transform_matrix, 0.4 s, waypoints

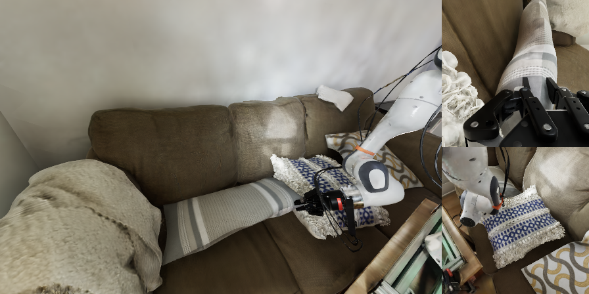R 372 127 332, 54 73 -42, 34 27 90, 30. Camera 148 672 937, 69 -45 -57, -51 -86 6
matrix: -0.767 0.340 0.544 0.372 0.634 0.268 0.726 0.127 0.101 0.901 -0.421 0.332; gripper: 0.030

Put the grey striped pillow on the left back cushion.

matrix: -0.771 0.323 0.549 0.371 0.631 0.271 0.727 0.137 0.086 0.907 -0.413 0.346; gripper: 0.000
